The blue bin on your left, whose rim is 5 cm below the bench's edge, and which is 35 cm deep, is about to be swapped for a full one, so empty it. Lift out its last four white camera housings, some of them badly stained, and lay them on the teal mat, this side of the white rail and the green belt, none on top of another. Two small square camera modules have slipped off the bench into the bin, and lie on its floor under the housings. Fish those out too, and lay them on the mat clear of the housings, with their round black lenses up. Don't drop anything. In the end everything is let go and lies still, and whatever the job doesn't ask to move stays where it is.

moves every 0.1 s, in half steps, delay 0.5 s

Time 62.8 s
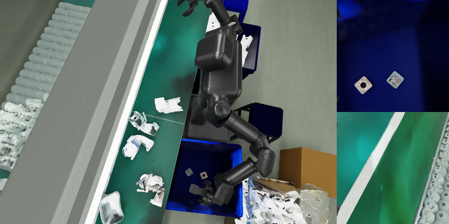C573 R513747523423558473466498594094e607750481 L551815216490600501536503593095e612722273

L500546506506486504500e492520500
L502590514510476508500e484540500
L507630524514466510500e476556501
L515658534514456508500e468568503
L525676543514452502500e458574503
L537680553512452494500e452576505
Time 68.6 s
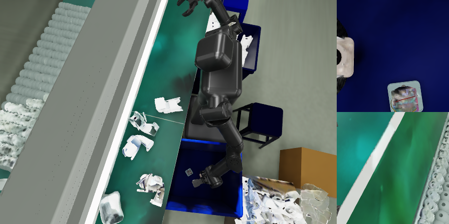C573 R513747523423558473466498594094e607750481 L566886234495600501466497594044e590753275

L382284483490570516490e519422467
L398288505486572510490e513422468
L421304528484572500490e509422472
L445328541482570492490e503428476
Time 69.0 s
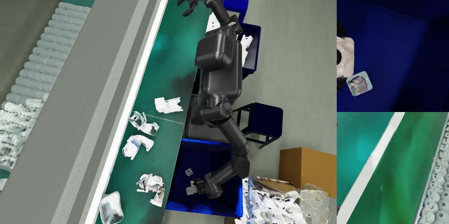C573 R513747523423558473466498594094e607750481 L540859222474596506494492599044e594743269

L463354545480562489490e499436480
L481386541482550488490e498448486
L491420534486538488490e496462490
L493454520490524492490e496476494
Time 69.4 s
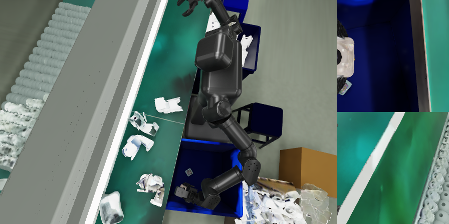C573 R513747523423558473466498594094e607750481 L518817220470594515542499591044e598728262

L500482506496508498490e500490498
L502496500
hold
hold
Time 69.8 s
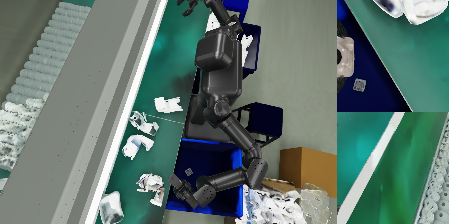C573 R513747523423558473466498594094e607750481 L511790229484598513575503566044e598717258

hold
L481508527498514498490e486504492
L439524594494548492490e451516475
L403536671488588488490e409526460
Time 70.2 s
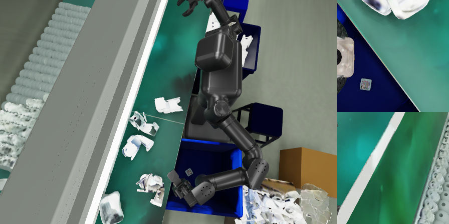C573 R513747523423558473466498594094e607750481 L511786230487598511579503561044e596714257

L402528709484606490490e387524457
L431514692482598494490e395516467
L465504627486566498490e427508480
L488502556494528500490e470502493
L498500514498506500490
L500500500
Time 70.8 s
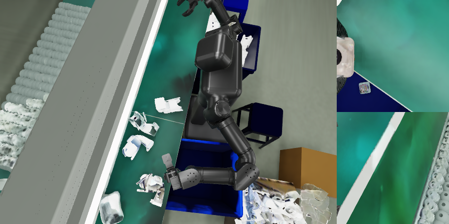C573 R513747523423558473466498594094e607750481 L498790252497600507597501524044e586717253

hold
hold
hold
L500508500
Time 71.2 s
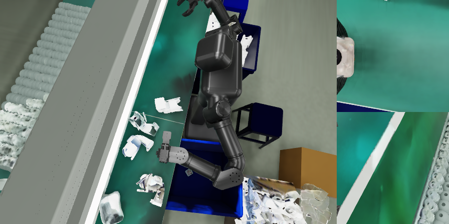C573 R513747523423558473466498594094e607750481 L491791273500600500599500486044e573718248

L500516500
L500518500
L502520500
L502520498
L502518498
L500514498
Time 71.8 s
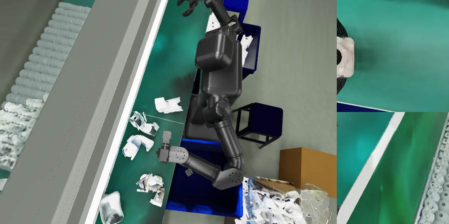C573 R513747523423558473466498594094e607750481 L491792274500600500599500485044e572718248

L500510498
L500506498500500500529
L502502498500500500529
L502502498500500500526
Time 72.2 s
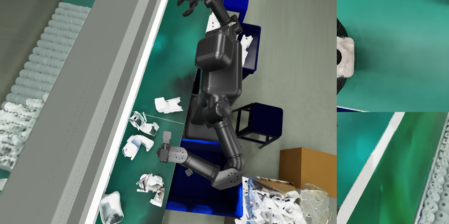C573 R513747523423558473466498594094e607750481 L491796274500600500599500485044e572718248

L500502498500500500512
hold
hold
hold
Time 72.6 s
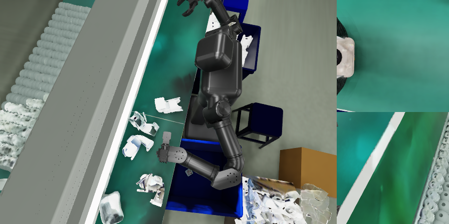C573 R513747523423558473466498594094e607750481 L491797274500600500599500485053e571718248

hold
L500488500500500500508
L500476500500500500508
L500468502500500500514
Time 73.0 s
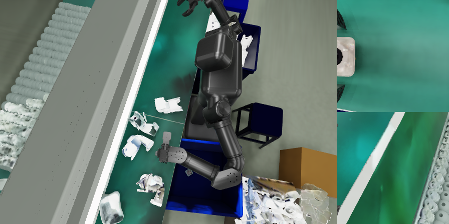C573 R513747523423558473466498594094e607750481 L491797274500600500599500485072e572718248

L498468502500500500510
L496468502502500502514
L498468502502500502510
L498480502500500502507
L498492502e498490498
Le498490498
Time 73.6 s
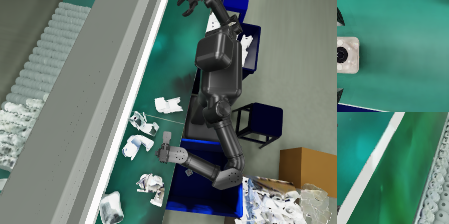C573 R513747523423558473466498594094e607750481 L491793273501600499599499485082e572718248

hold
hold
hold
hold
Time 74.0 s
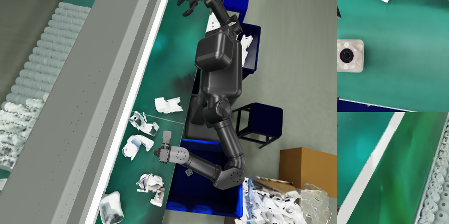C573 R513747523423558473466498594094e607750481 L491789273500600500599500485094e573718249

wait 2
L511510478502492498500e514498502
L542534419506476496500e554494513
L594558349506456494500e597484529
L643558308502444494500e619468543
L661538318498448496500e607460547
L626514371496464496500e571466536
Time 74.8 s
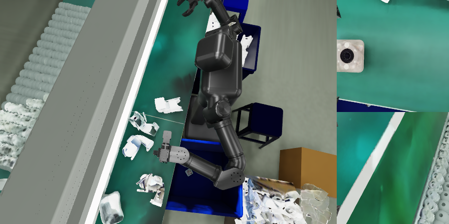C573 R513747523423558473466498594094e607750481 L491789273500600500599500486095e575717249

L562502442498484498500e530482515
L512500486
hold
hold
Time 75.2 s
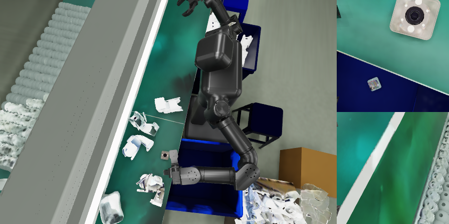C573 R513747523423558473466498594094e607750481 L510798245501600504599499514095e590714254

hold
hold
hold
hold
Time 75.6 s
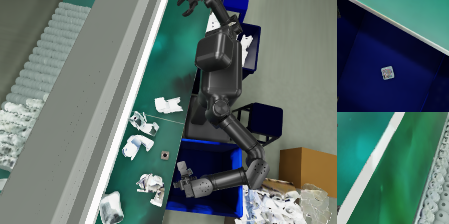C573 R513747523423558473466498594094e607750481 L522799234501600503597498525095e598710258

hold
L502506498500498500500e500504500
L504526492502494502500e500514502
L506552486504488504500e500530504
L512580484504482504500e498544506
L516604484506478506500e496556508
L524626491506476504500e492566512
L530642497506476502500e488574514
L532654511506478502500e480578515
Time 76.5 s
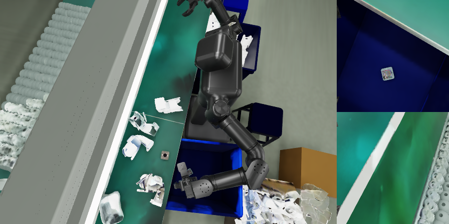C573 R513747523423558473466498594094e607750481 L522803232500600504596499528095e598712258

L537660521504480500500e473580519
L539660533502486496500e467578521
L537654539500492494500e461576521
L533642543498496494500e457570521
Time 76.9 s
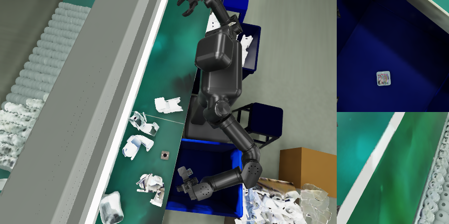C573 R513747523423558473466498594094e607750481 L526824229495600506590502543095e597723260

L531628545496500494500e457564523
L527608541494504494500e459554521
L519588533494506494500e461546519
L513568524494506496500e466536515
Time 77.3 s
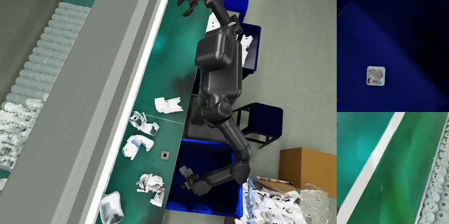C573 R513747523423558473466498594094e607750481 L533856232494600507585501553095e591738263

L508548518496506498500e474526511
L506528512e484516508
L500510506e492508504
L498502504
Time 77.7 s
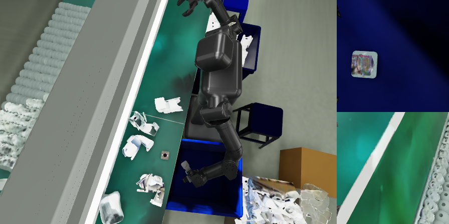C573 R513747523423558473466498594094e607750481 L539880239498600503585500553095e584749267

hold
hold
hold
L498512504500500500490
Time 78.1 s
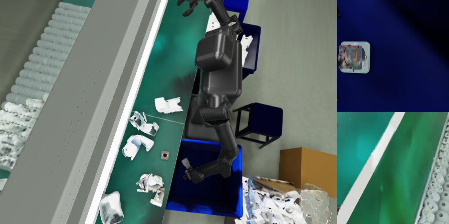C573 R513747523423558473466498594094e607750481 L541888242500600500586500550095e579754269

L498520506500500500490
L498516506500500500491
L498514502500500500491
L498518502500500500495
L500516502
L500514502
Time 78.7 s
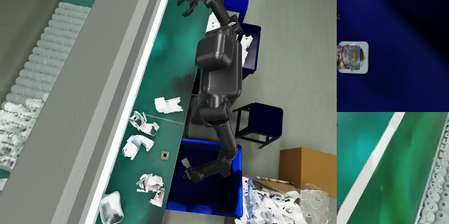C573 R513747523423558473466498594094e607750481 L541889242500600500586500550091e578755270

L500516500
L500516502
L500510500
L500504500500500500460
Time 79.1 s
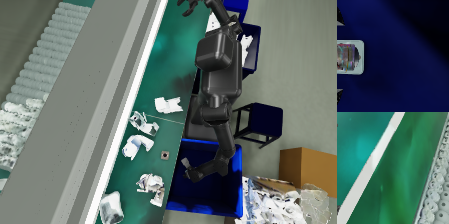C573 R513747523423558473466498594094e607750481 L540893243500600500586500550081e575758271

L500502500500500500460
L500502500500500500460
L500502500500500500460
L500500502500500500460
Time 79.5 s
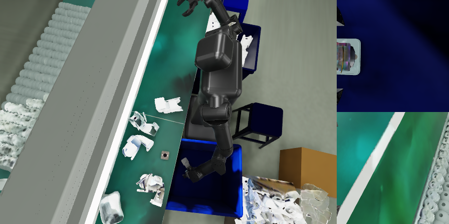C573 R513747523423558473466498594094e607750481 L540895243500600500586500550081e573760273

L500500502500500500466
L498500502500500500466
L500500500500500500466
L502488498
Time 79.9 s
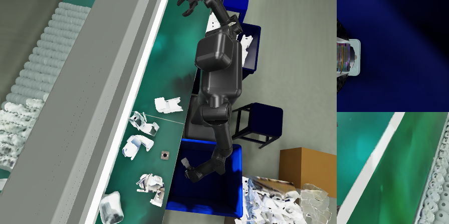C573 R513747523423558473466498594094e607750481 L540896243500600500586500550039e572760273

L502476500
L500480498
L498480498
L500474498
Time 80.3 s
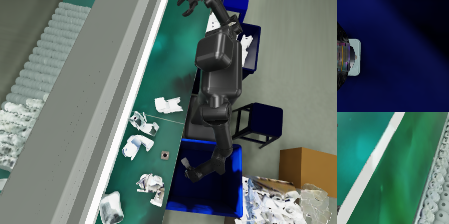C573 R513747523423558473466498594094e607750481 L540896243500600500586500550035e572760273

L500478496
L500490498
hold
L498498498
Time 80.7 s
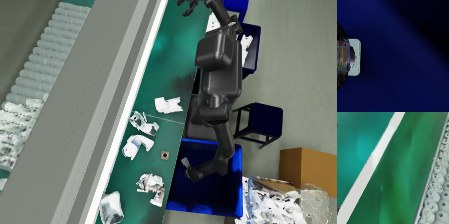C573 R513747523423558473466498594094e607750481 L540893243500600500587500550035e576758272

hold
hold
hold
hold
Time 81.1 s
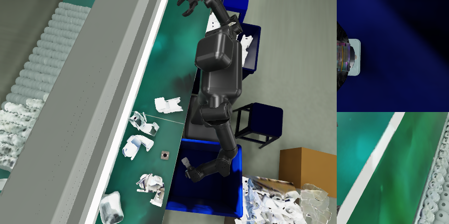C573 R513747523423558473466498594094e607750481 L541890243500600500587500550035e578756270

L500496510504498500490e504498500
L497486540516492502490e518494502
L492466578532484507490e538486505
L485436606544480513490e558476506
L473396611551480519490e572464508
L463352601557484524490e582452510
L456306579555490532490e586438510
L458266555549498537490e590422512
